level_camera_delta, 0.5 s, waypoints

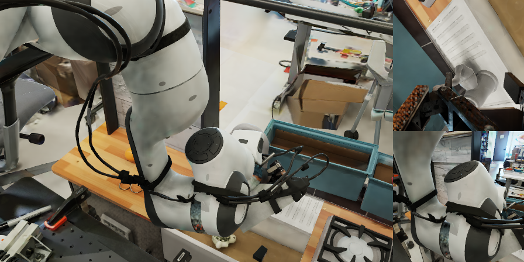R 171 683 578, 47 80 38, -78 57 -24, 68. Camera 882, 0 65 76, 100 0 0

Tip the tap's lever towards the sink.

R493525492499499501499
